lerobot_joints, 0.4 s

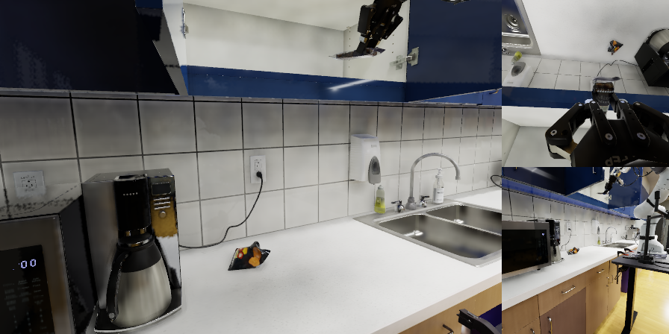R joints -43 -39 17 -119 30 110 -39, 459 -77 679, 56 5 -83, -12 99 -2, 28. Camera -42 468 465, 91 -38 -13, -39 -92 -3
{"j1.pos": -42.9, "j2.pos": -39.0, "j3.pos": 17.0, "j4.pos": -118.8, "j5.pos": 29.6, "j6.pos": 109.6, "j7.pos": -38.9, "grip.pos": 32}

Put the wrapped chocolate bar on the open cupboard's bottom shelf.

{"j1.pos": -48.6, "j2.pos": -24.4, "j3.pos": 26.6, "j4.pos": -101.2, "j5.pos": 23.2, "j6.pos": 109.1, "j7.pos": -25.6, "grip.pos": 0}
